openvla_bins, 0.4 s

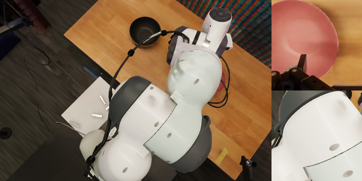R 313 -127 928, 12 34 93, -70 -64 33, 83. Camera 1006, 0 -20 -98

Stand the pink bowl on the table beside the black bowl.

128 128 128 128 128 128 255
